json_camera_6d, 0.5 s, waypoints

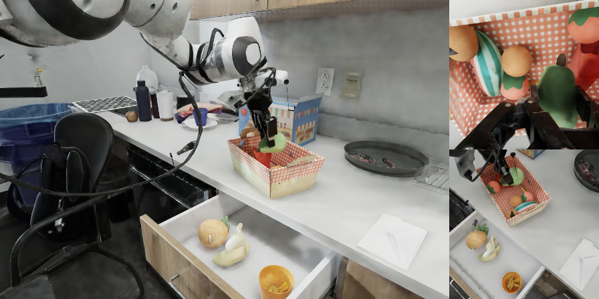R 131 -26 818, 27 87 41, -29 -34 90, 43. Camera 589, -1 -93 -36
{"arm": {"position": [0.131, -0.026, 0.818], "rotation": [-0.920, 0.358, -0.158, -0.286, -0.339, 0.897], "gripper": 0.043}}

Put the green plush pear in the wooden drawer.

{"arm": {"position": [0.126, -0.061, 0.801], "rotation": [-0.922, 0.350, -0.164, -0.288, -0.340, 0.895], "gripper": 0.003}}
